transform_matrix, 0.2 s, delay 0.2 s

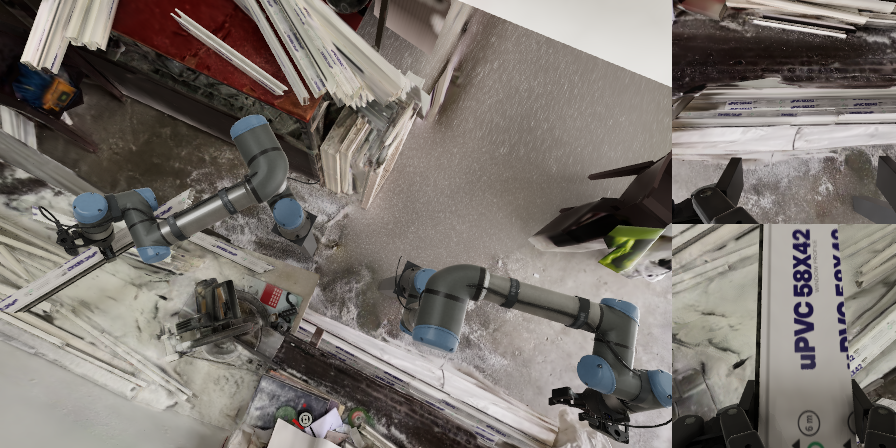R 414 -746 413, 43 -25 -87, -50 -87 0, 60. L 195 759 439, 48 -1 -87, 0 -100 1, 87. Camera 194 2 1518, -18 -9 -98, -45 89 0
right matrix: 0.752 -0.496 0.433 0.414 -0.428 -0.868 -0.252 -0.746 0.501 0.004 -0.865 0.413; gripper: 0.060
left matrix: 0.875 -0.004 0.484 0.195 -0.001 -1.000 -0.006 0.759 0.484 0.005 -0.875 0.439; gripper: 0.087

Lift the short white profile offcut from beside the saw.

right matrix: 0.864 -0.066 0.499 0.420 -0.055 -0.998 -0.038 -0.613 0.500 0.005 -0.866 0.463; gripper: 0.021
left matrix: 0.875 -0.002 0.484 0.195 0.001 -1.000 -0.006 0.759 0.484 0.005 -0.875 0.439
